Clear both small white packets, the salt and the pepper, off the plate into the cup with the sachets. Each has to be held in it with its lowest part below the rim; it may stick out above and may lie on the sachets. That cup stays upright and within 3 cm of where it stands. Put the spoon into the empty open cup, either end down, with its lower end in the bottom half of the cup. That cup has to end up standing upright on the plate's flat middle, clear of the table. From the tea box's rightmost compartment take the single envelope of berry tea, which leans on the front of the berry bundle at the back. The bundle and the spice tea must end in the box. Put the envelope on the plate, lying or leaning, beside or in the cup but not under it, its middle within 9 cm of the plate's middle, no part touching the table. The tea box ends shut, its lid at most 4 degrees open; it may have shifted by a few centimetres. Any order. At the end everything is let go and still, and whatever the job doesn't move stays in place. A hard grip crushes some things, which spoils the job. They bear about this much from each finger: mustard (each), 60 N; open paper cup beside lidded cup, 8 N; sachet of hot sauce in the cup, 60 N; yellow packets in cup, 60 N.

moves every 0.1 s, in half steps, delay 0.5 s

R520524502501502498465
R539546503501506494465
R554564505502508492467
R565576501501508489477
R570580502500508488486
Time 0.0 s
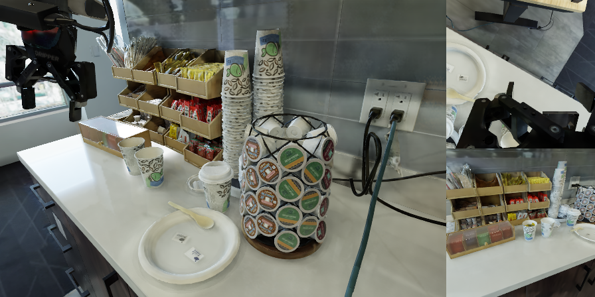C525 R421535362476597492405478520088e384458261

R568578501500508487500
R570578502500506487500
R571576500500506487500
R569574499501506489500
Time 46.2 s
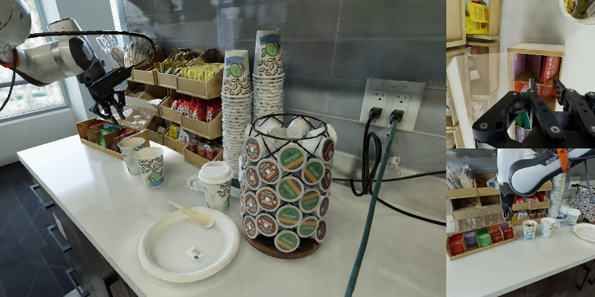C525 R400577480517595526443531424031e392493345

R501510503495502502500
R501508503
R499508502495500502500
R499506502
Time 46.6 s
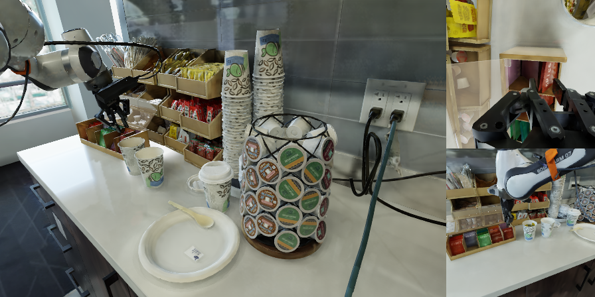C525 R401584481515597521442526423031e393499349

hold
R497496501
R496492500
R495490497
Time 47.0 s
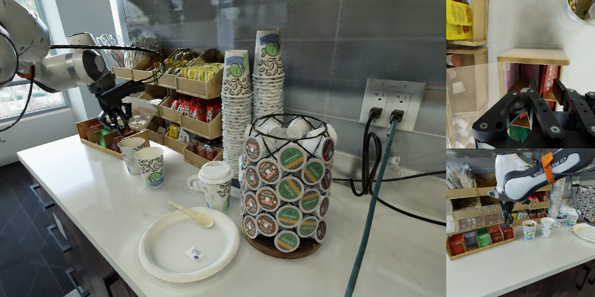C525 R402587482514597519441524423031e393502351

R495488497
R495488497
R497490496
R499494497
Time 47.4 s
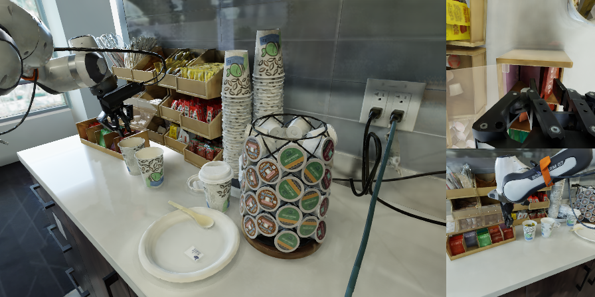C525 R402589482514597518442523422031e393504352

R499496497
R499498497
hold
hold
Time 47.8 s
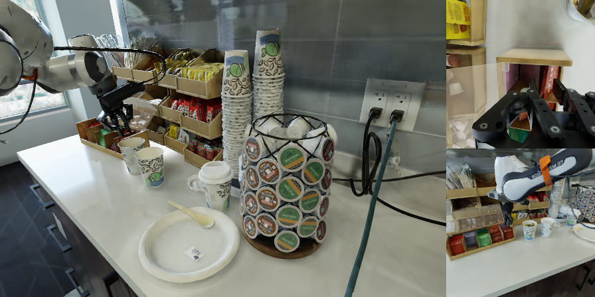C525 R402588482514597518441523422031e393504352

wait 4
R502498496
R502498496
R504498497
R502498496
hold
hold
hold
R502502496
hold
hold
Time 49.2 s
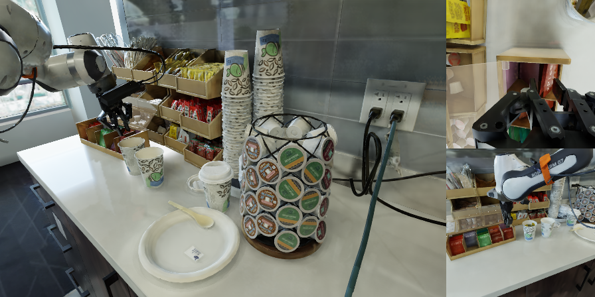C525 R401587482514597518442522422031e393504352

hold
hold
hold
hold
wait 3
